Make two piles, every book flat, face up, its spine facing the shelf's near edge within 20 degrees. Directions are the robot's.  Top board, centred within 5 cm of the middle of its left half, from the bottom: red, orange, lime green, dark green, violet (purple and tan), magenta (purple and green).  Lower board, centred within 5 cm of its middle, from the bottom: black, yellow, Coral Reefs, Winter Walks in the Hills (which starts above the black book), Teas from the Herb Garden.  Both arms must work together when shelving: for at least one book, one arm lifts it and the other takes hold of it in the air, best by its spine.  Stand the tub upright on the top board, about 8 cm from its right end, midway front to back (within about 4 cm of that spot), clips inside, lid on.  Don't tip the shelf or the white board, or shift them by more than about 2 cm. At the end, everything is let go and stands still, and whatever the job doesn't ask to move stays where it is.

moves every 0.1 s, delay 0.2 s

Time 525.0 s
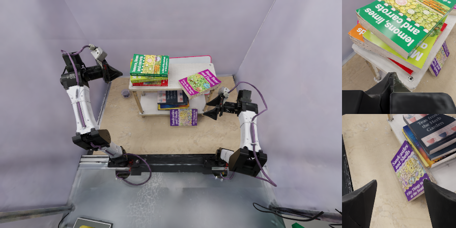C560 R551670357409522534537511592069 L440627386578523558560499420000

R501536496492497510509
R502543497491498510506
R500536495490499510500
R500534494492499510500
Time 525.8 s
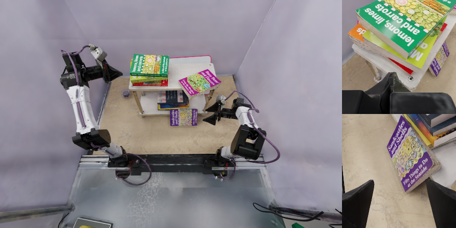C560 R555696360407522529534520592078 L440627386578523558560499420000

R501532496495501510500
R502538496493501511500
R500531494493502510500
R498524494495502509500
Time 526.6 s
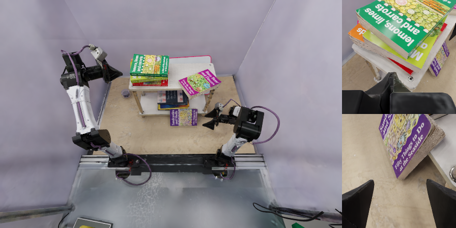C560 R558715361406520527531522592078 L440627386578523558560499420000

R497509493494503509500
R497507493493503510500
R496506493492503510500
R496505493492503510500
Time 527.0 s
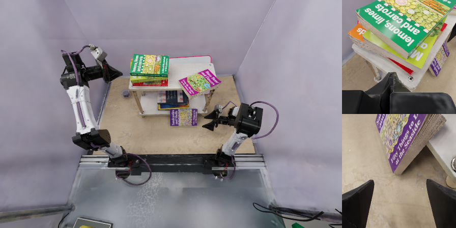C560 R559720361406519527531522592078 L440627386578523558560499420000

R496502494492504510500
R496499495492504509500
R496497495492504509500
R496495495492504509500
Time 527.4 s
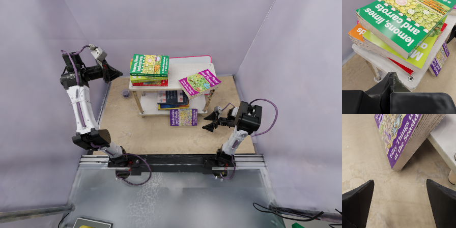C560 R559724361405519526530523593078 L440627386578523558560499420000

R496495494491504509500
R495495494491504509500
R495495494491504509500
R495495494492503509500
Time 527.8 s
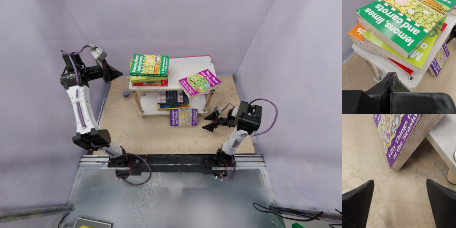C560 R559724361405519527531522593078 L440627386578523558560499420000

R496496493492502507500
R497497493493501505500
R498497496497500502500
R499498498
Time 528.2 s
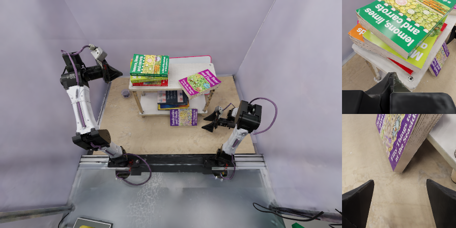C560 R558723360405513529531531590078 L440627386578523558560499420000

hold
hold
hold
hold
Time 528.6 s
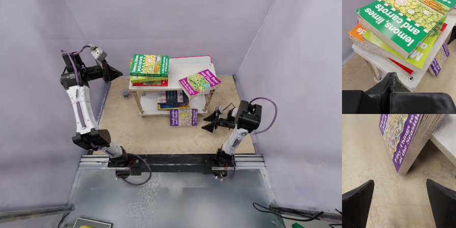C560 R558722359405512529531533589078 L440627386578523558560499420000

R493504502
R486507503
R480508505
R478505512503500499500
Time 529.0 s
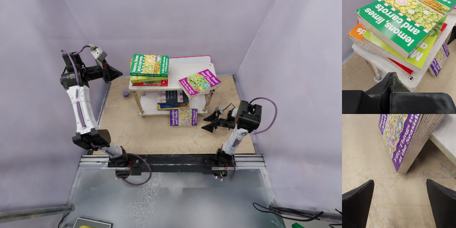C560 R557724358405513529531534589078 L440627386578523558560499420000

R482501519504502500500
R483499523504502500500
R481495522504502501500
R478491522506501501500
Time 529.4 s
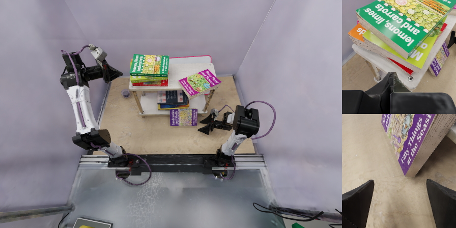C560 R551727357405515528531536588078 L440627386578523558560499420000

R477488522507501500500
R476489521506502499500
R482491519505503499500
R489492518505504498500
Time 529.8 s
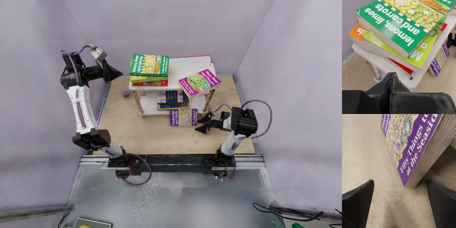C560 R545727358404513526529536589078 L440627386578523558560499420000

R496491516504505499485
R498491511503505499485
R497494505500505499473
R496494502499504499483
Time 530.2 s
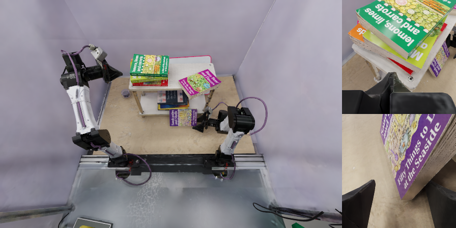C560 R542726360405513527530537588069 L440627386578523558560499420000

R496494502499504499473
R496492503500504499483
R497491503501504499472
R497490503502504499481
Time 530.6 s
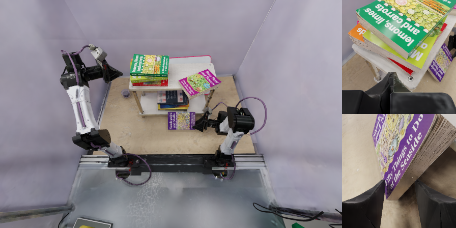C560 R541727358405514528531543585039 L440627386578523558560499420000

R496491503502504499469
R496493504503504498474
R497494506503504498475
R498494507504504498475
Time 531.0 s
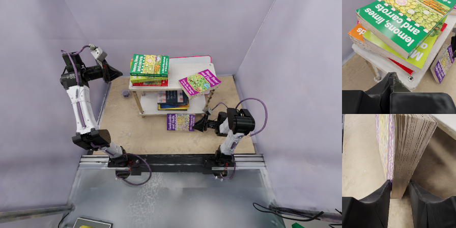C560 R540726356405514528531548582026 L440627386578523558560499420000

R499494509505503498475
R499494509506503498490
R499494510507503498490
R499494510507503498490
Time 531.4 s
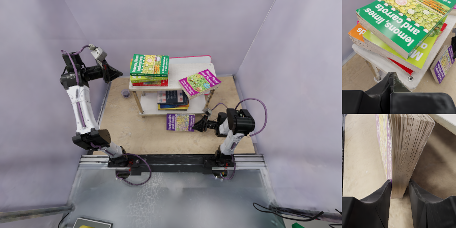C560 R540726355405515528532550580025 L440627386578523558560499420000

R500494510507503498490
R501495509507502498490
R502496508506502498490
R502497506504502499490
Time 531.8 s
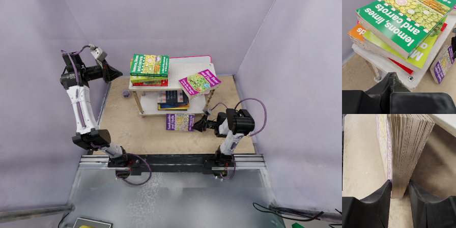C560 R539725356405515529533549581025 L440627386578523558560499420000

R502499504
R501500502
hold
R500502499
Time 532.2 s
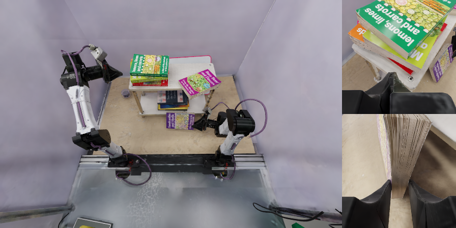C560 R540724357406514531534544583024 L440627386578523558560499420000

R500502499
R500502499
R500502498
R500502498
R500502498
R499502498
R499502498
R499501498
R500501499
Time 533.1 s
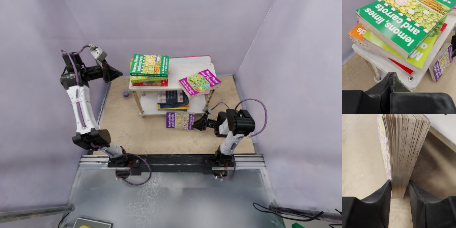C560 R540724358406515532535544583024 L440627386578523558560499420000

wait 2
R500500497503497499490
R500500496507494498490
R499500494510492497490
R499497493513490497490
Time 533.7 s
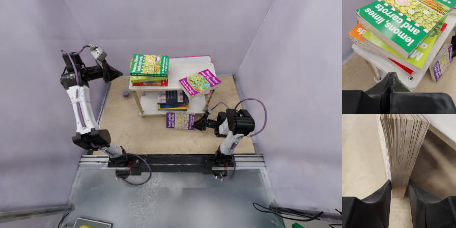C560 R540725357406515531535544583023 L440627386578523558560499420000

R499497493514490497490
R499498493514489497490
R499498492513489497490
R499499491513489497490
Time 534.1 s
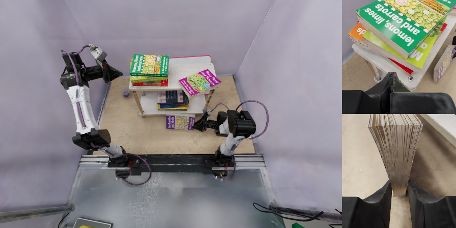C560 R540724356405515527530535589022 L440627386578523558560499420000

R499499490512489497490
R499499489512489498490
R499499490508492499490
R499499491504494500490
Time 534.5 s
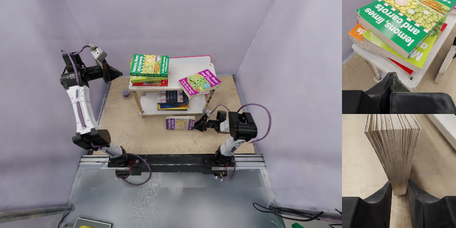C560 R540724355403516519522520596021 L440627386578523558560499420000

R499499491501497500490
R499499492
R499499493497499501490
R499499493497499501490
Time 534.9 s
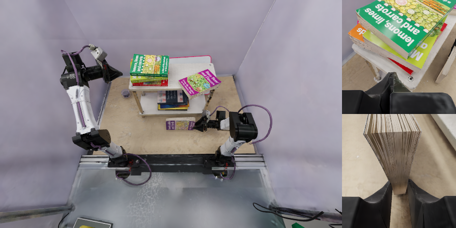C560 R540724354403516516518513597021 L440627386578523558560499420000

R499499494496499501490
R499499494496499501490
R499499495496499501490
R499499497497499501490
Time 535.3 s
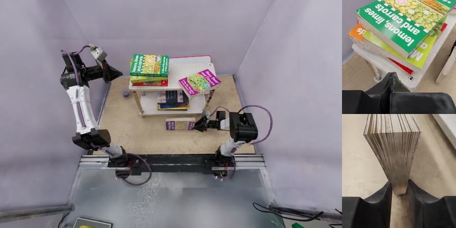C560 R540724354403516516518512598021 L440627386578523558560499420000

R499499498
hold
hold
hold
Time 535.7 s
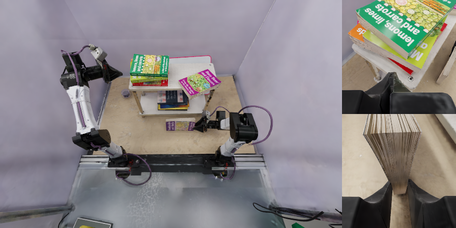C560 R540724353403517515517515597021 L440627386578523558560499420000

hold
R498498500500500501517
R497499500500500501517
R492498500501498500516
R488497502504495498500
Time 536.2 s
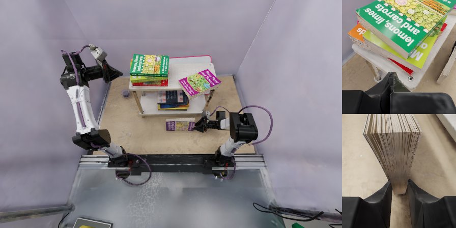C560 R540724353403517515518516597028 L440627386578523558560499420000

R489497503505495498500
R491496505506496497500
R493495509507497497500
R493494510508497496500
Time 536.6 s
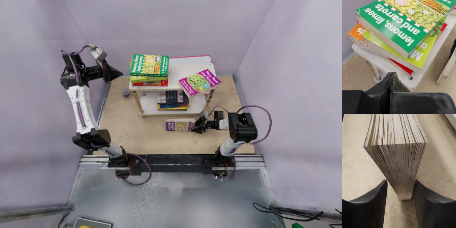C560 R536724351402517510513519597037 L440627386578523558560499420000

R492493511509497496500
R493494511509497495500
R493495511509497495500
R495497512508498495500
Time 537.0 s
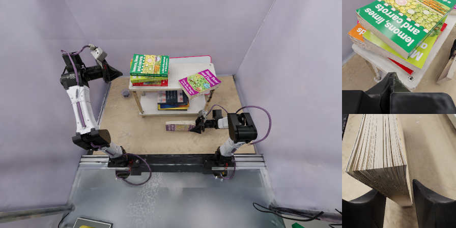C560 R534723350402517505508518598037 L440627386578523558560499420000

R498498511508500496500
R500500510508501496500
R501500510508501497500
R500500510508501497500
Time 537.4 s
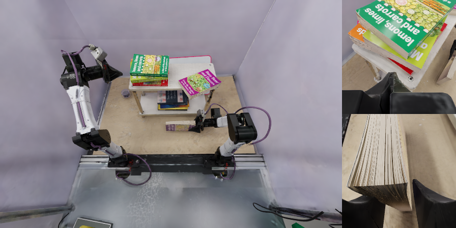C560 R532722350402518503506518598037 L440627386578523558560499420000

R500500510507501497488
R500499509507501497488
R500498509506501498491
R500498508505501499500
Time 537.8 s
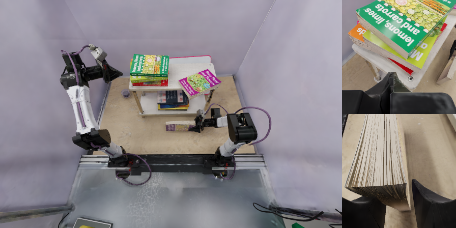C560 R532722351402520503507515599026 L440627386578523558560499420000

R500499505503500500500
R500499503
R500500501500500500487
R500500500499500500487
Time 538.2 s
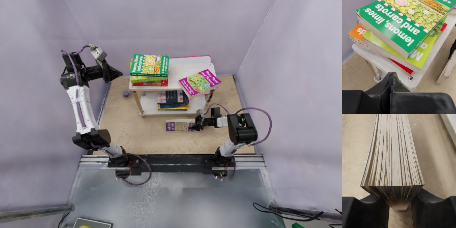C560 R532722353402521505507511599025 L440627386578523558560499420000

R500501499499500500490
R500501499499500500493
R500501499499500500493
R500501499499500500493
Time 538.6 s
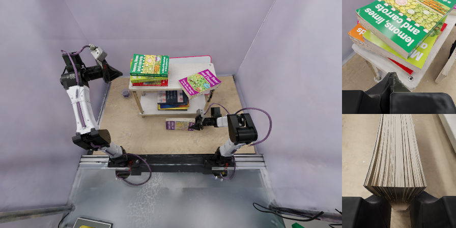C560 R532722353402521505507510599020 L440627386578523558560499420000

R500501499499500500481
hold
hold
hold
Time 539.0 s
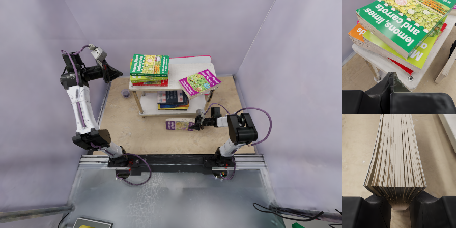C560 R532722353402521505507510599020 L440627386578523558560499420000

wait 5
R499498496491502501490
R499494493484503501490
R498492490476505501490
R497489488472505502490
R496486486470506502490
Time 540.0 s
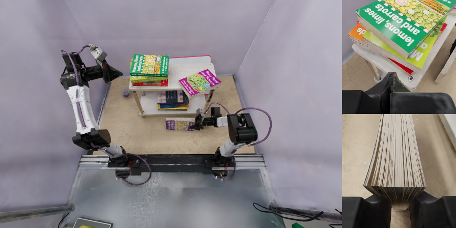C560 R532721353402521505509515598020 L440627386578523558560499420000

R496484486469506503490
R495482485470505503490
R495481485470505504490
R495480484470505505490
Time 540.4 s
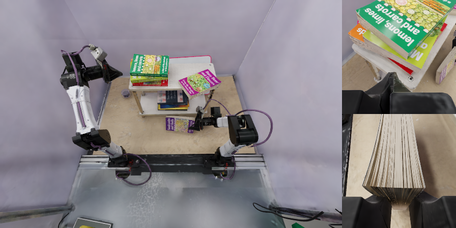C560 R532720351403524507517543589020 L440627386578523558560499420000

R495479485471505505490
R495479484471505505490
R495480483471505505490
R495481482470504505490
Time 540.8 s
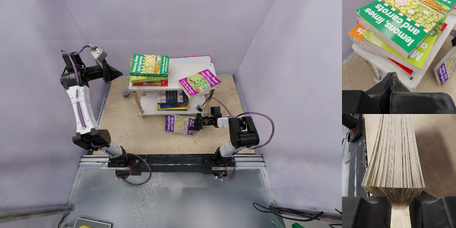C560 R531717349403524507521563575020 L440627386578523558560499420000

R496482482470504505490
R496482483471504505490
R496481484471505505490
R495469484474506505490 L507498488504500504514
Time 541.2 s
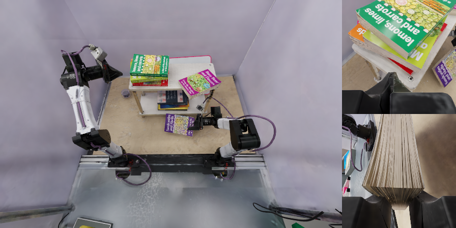C560 R530713346403525507524583551020 L440627386578523558560499420000

R493458484478507505490 L514495475508499508510
R492451486482507505490 L519493466511499511508
R491447488483508506490 L526492461515500515507
R491450491480510505490 L529495463517501517508
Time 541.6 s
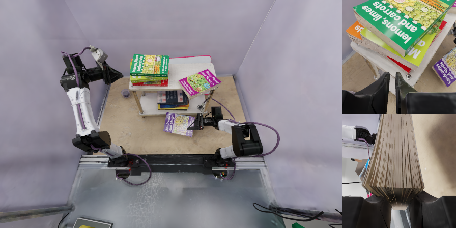C560 R529706343403525509526591533020 L441627382577524559561502421011

R492458494481510504490 L524503473514500515507
R491460496482511504490 L522512480513499515511
R490458499484512504490 L522515483513498516510
R491461502487511504490 L520516488512498515507
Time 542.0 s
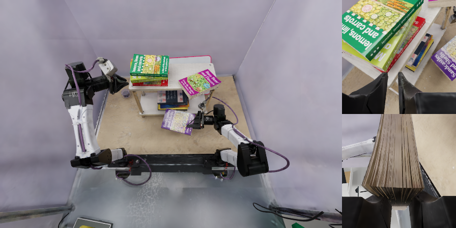C560 R526693341404523514525595517020 L451624368576524560556522420018

R491457503489511505490 L519515486515497515510
R491456505490512505490 L517515487517496516510
R492461505493510505490 L515515491515496514508
R492459504494511505490 L515514490517497515511
